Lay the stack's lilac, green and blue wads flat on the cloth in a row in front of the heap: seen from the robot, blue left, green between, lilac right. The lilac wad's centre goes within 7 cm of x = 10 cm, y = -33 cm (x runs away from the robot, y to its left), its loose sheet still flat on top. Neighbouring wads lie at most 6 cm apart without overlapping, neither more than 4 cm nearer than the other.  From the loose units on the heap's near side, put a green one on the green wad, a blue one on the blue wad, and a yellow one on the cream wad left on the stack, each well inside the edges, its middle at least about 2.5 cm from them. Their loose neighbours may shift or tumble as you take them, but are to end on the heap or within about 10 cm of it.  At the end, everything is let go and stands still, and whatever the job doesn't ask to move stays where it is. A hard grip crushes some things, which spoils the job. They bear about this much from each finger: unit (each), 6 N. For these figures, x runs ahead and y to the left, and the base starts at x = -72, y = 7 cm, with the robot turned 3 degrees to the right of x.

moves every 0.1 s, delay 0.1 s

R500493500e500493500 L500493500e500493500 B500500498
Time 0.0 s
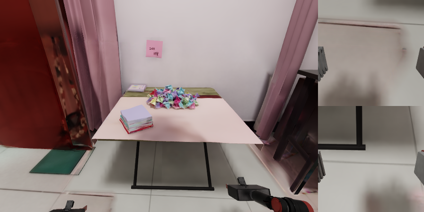C526 R597682380500568573600501500070e601642255 L400695361500567574600499501070e396645235 E500526

R501483502e501486500 L503486500e501486500
R501478502e501482500 L503482500e501482500
R501479501e500482500 L501482500e501482500
R501480501e500482500 L501482500e501482500
R500480501e500481500 L502482500e500481500
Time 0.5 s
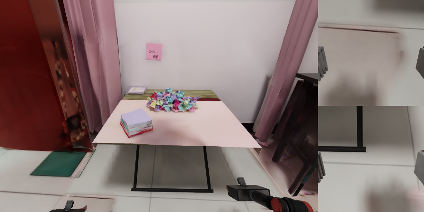C526 R600677383499568573600501501070e606638258 L404690362499567574600499503070e401640236 E500526

R500480501e501481500 L502482500e500481500
R501480501e501482500 L502482499e501482500
R501479501e500482500 L502482499e501482500
R501479500e500482500 L501482500e501482500
R501480501e501482500 L501482500e501482501
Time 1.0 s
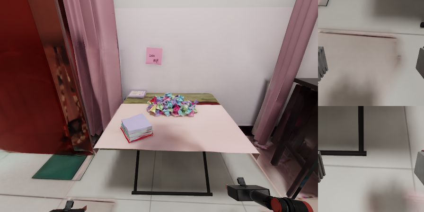C525 R598677381499568573600501500070e603638256 L402690363500567574600499501070e397640236 E500526

R501480501e501481500 L502482500e501482500
R500480501e500481500 L502482500e500481500
R500480501e500481500 L502482500e500482500
R501480501e500482500 L502482500e501482500
R501480501e501482500 L501482500e501482500
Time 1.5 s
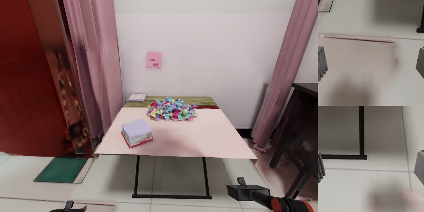C525 R596677383500568573600501500070e600638258 L399690365500567574600499501070e394640239 E500526

R501479501e501482500 L501482500e501482500
R501479501e500482500 L502482499e500482500
R500480501e500481500 L502481500e500482500
R500480501e501481500 L502482500e501481500
R501479501e501481500 L502482500e501482500
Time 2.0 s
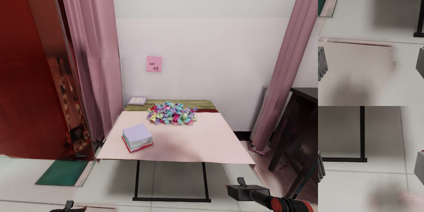C526 R596679380499568573600501500070e601640255 L400692362500567574600499502070e396642235 E500526

R501480501e500482500 L502482500e501482500
R501480501e500482500 L501482500e501482500
R500479501e500482500 L501482500e501482500
R501480501e501482500 L502481500e500482500
R501480501e501481500 L502482499e500482500
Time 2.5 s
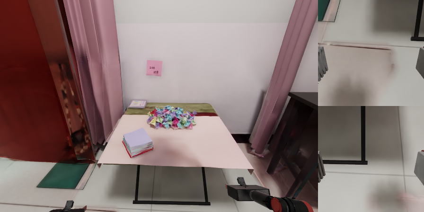C525 R598676382499568573600501500070e603637257 L402689364500567574600499501070e397640237 E500526

R500479501e500481500 L502482499e501481500
R500480501e500481500 L502482500e501482500
R501480501e500482500 L501482500e501482501
R501480501e500482500 L501482500e501482500
R500480501e501482500 L502482500e500482500
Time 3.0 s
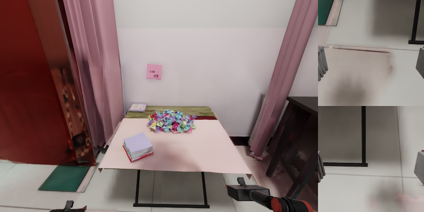C526 R596677381499568573600501501070e601637256 L400689362499567574600499502070e396640235 E500526

R501479501e501481500 L502482500e500482500
R501479501e500482500 L502482500e501482500
R500482501e500484500 L502484500e501484500
R500489501e501491500 L502491500e501491500
R501495501e501497500 L501497500e501497500
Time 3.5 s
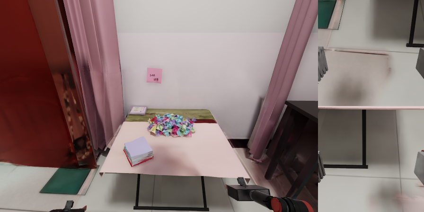C525 R595678381499568573600501500070e600639256 L398690363499567574600499502070e394641236 E500527

R501498501e500499500 Le500499500
R501497501e500499500 Le500499500
R501497501e500499500 Le500499500
R500498501
R500498500
R501498500
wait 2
E500649
E500649
E500608
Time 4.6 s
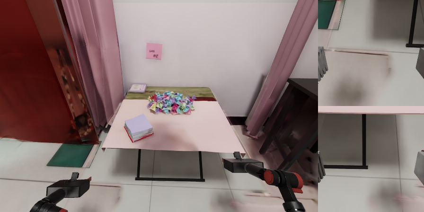C534 R595676380499568573600501500070e600637255 L398689362500567574600499502070e394639235 E500539

E500537
hold
hold
hold
R487495497499498501500 L502495497499503500500
R476491494498496502500 L504490494499506501500
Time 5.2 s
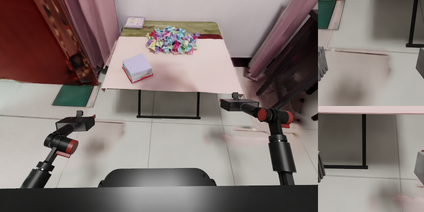C555 R599672378498568573600501502070e606634254 L405686358500568573600499501070e399636231 E500556

R462487490497494504500 L504484491498509502500
R453484488496492505500 L506481489497511502500
R442479485496490506500 L507477487497513502500
R435477484495490507500 L507475485497515503500
R432476483495489507500 L508474484497516503500
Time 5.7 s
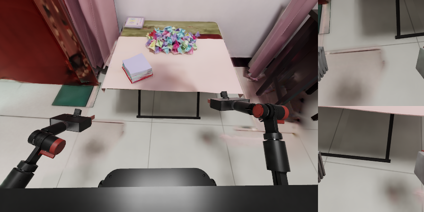C555 R577665372483572567598509515070e600634256 L408676353511571570598501482070e386633232 E500556

R432475483495489507500 L508474484497515503500
R433476482495489507500 L508473484496515503500
R433476483495489507500 L508473485496516502500
R432476483495489507500 L507473485497516502500
R432475483495489507500 L507473485497515503500
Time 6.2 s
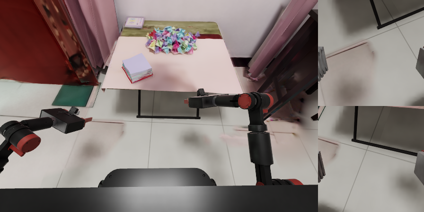C555 R541653362461575554591524533070e588631262 L413662344527576559589503455070e366624237 E500556

R432475482495489507500 L508473485497515503500
R433475482495489507500 L508472485497516503500
R433475482495489507500 L507472485497516503500
R433474482495489507500 L507472485497515503500
R432474482495489507500 L507473485496515503500
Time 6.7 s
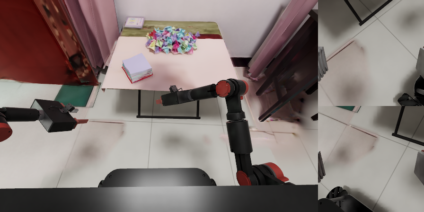C555 R503639351441573535578540548070e570623271 L418647335539581543570504429070e352609248 E500556

R432474482495489507500 L508472485496516502500
R433475482495489507500 L508472485497516502500
R434475482495489507500 L507473486497515503500
R443478484495490506500 L506476488498513502500
R451480487496492505500 L506478489498511502500
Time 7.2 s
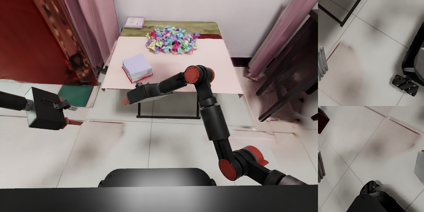C555 R469627340428567515562554557070e556612277 L423633328546585526548502412070e346597259 E500556

R462485490497494504500 L504484491498508502500
R471488492498495503500 L503487495499507501500
R486494496499497502500 L502494497499504500500
R496498499 L501497500
hold
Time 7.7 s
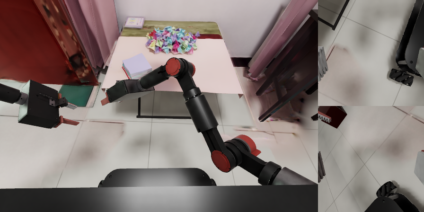C555 R457622337424564507555558560070e550605280 L424629325546586520539500408070e345593264 E500556

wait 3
B504498501
B509496502
B513494502
B517493502
B518492502
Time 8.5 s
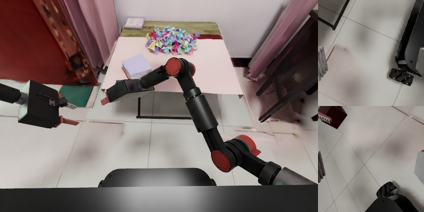C555 R454620338424564508556558559070e547603280 L421626326547586519538500407070e342591266 E500556

B518492502
B518492503
B518492503
B517492503
B517492503
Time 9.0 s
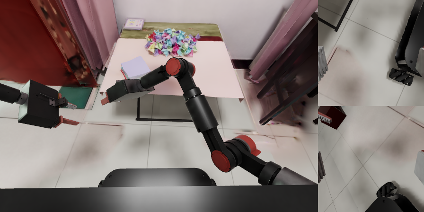C555 R454621338424564507555558560070e548604281 L422627326546586520539500408070e343592265 E500556

B517492503
B518493502
B518493502
B518493503
B518492503
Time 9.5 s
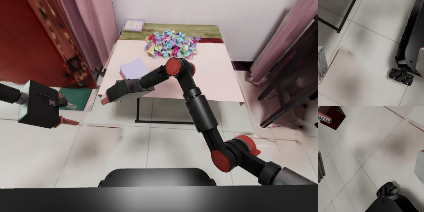C555 R457623340424564508555558560070e550606282 L424630328546586519539500408070e345594267 E500556

B518492503
B518492503
B518492502
B517492502
B517492503
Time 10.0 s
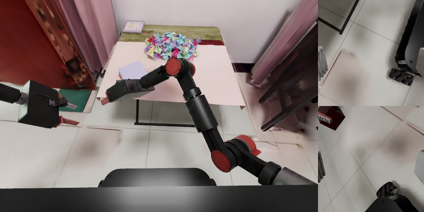C556 R455620341424564507555558560070e548603284 L422627329546586520539500408070e344591268 E500556

B517492503
B518492503
B518492503
B518492503
B518492502
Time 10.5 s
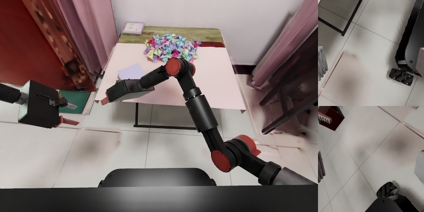C555 R454621338424564508555558559070e547604280 L421628326546586519538500408070e342592266 E500556

B517492502
B517492503
B517492503
B518492503
B518492503
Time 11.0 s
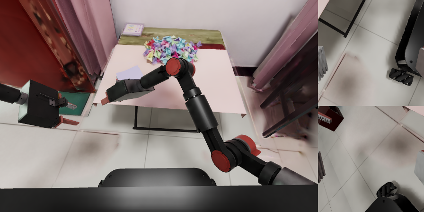C556 R454621338424564508555558560070e547604280 L421627326546586519539500408070e342591266 E500556

B518492503
B518492503
B518492502
B518492502
B518492502
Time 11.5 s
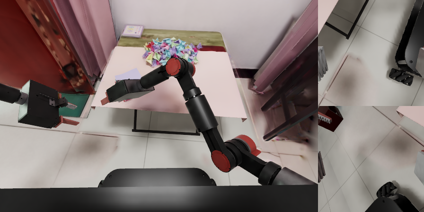C556 R452624342424564507555558560070e545607285 L419630330546586520539500408070e340595269 E500556

B517492503
B517492503
B517492503
B518492503
B518492503
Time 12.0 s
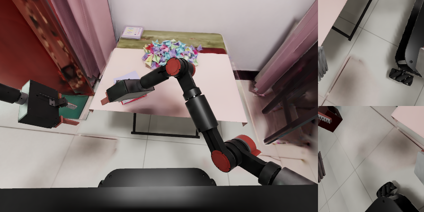C555 R453625337424564508555558559070e546608278 L421631325546586519538500408070e341596264 E500556

B518492502
B518492503
B517493503
B517493503
B517492503
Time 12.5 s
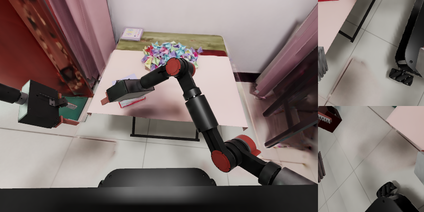C555 R454621340424564508555558560070e547604282 L422628328546586519539500408070e343592267 E500556

B518492502
B518492502
B518492503
B518492503
B517492503
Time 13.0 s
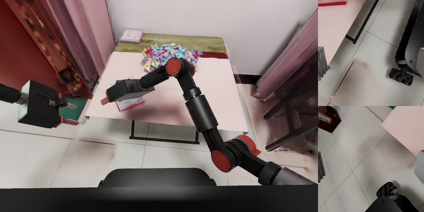C555 R453619338424564508556558559070e546602280 L421626327547586519538500407070e341590267 E500556

B518492503
B518492503
B518492502
B518492502
B517492503
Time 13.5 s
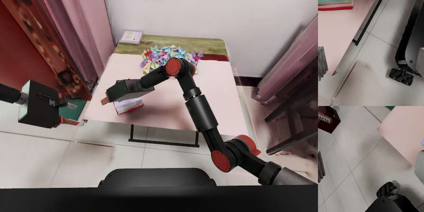C556 R452621336424564508555558559070e544604277 L419628323546586519538500408070e339592263 E500556

B517492503
B517492503
B517492503
B518492503
B518492503
